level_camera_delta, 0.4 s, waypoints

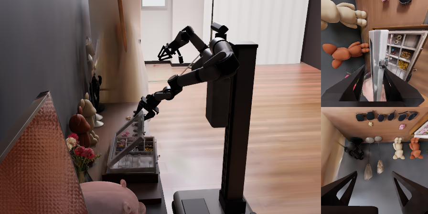R -2 439 2063, -78 62 -8, 8 -2 -100, 89. L -104 632 1578, -64 77 -2, 76 64 2, 42. Camera 838, 0 34 94, 100 0 0

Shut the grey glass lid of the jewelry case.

L528530499499499514499
